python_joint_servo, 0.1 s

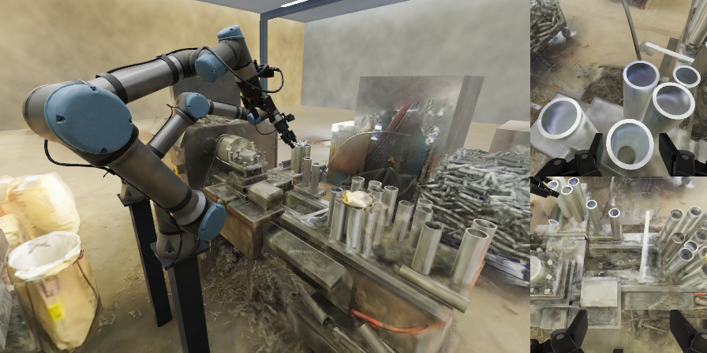R joints -73 -54 -110 -79 84 15, 370 -334 1352, 49 2 -87, 1 -100 -1, 88. L joints -93 -137 -56 -57 56 57, 844 -55 1117, 25 -59 -77, -92 -39 0, 64. Camera -240 -1058 1496, 60 71 -37, 76 -64 0
right.servo_j([-1.266, -0.937, -1.923, -1.372, 1.463, 0.264])
right.gripper.move(0.088)
left.servo_j([-1.632, -2.388, -0.978, -0.991, 0.983, 0.995])
left.gripper.move(0.064)

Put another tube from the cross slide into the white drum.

left.servo_j([-1.632, -2.388, -0.977, -0.991, 0.984, 0.993])
left.gripper.move(0.060)
